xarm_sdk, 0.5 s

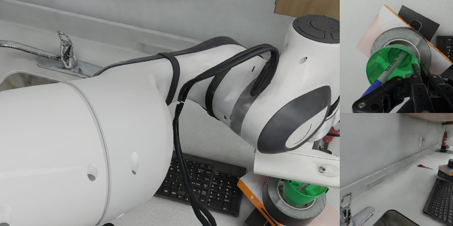R 418 -384 217, -2 -15 -99, 0 99 -15, 4. Camera 76 -250 808, 57 17 -80, 28 -96 0
arm.set_servo_cartesian([418.1, -384.2, 217.0, -171.4, -1.3, 179.9])
arm.set_gripper_position(37)

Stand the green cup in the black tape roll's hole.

arm.set_servo_cartesian([419.7, -383.1, 189.0, -170.6, 0.2, 179.6])
arm.set_gripper_position(2)
